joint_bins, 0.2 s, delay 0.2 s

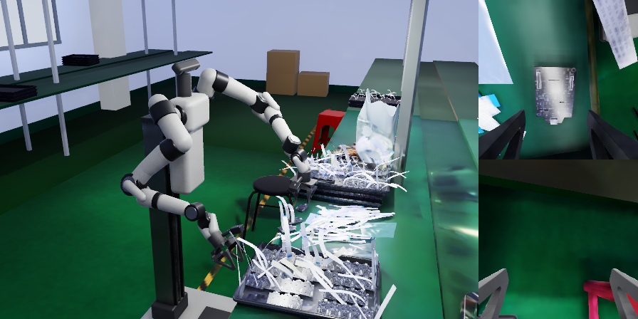R joints 48 28 16 -137 6 36 -3, 379 -306 -52, 75 -12 -65, 3 -98 21, 89. L joints -60 27 -75 -81 -7 34 -63, 523 100 49, -2 1 -100, -98 19 2, 54. Torso joints 695. Base. Camera 874 -1573 846, -34 88 -34, 93 36 0

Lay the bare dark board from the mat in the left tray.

128 128 128 128 128 128 128 253 131 127 128 131 126 124 129 155 128 128 128 128
